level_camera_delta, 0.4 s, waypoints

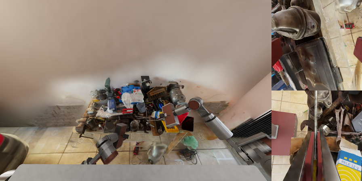R 179 685 389, -57 81 13, -4 -18 98, 2. L -82 753 315, 31 81 50, -26 58 -77, 84. Base. Camera 881, 0 68 73, 100 1 0

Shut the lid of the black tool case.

R499500500500500500498 L486495491501489494500 B500500501
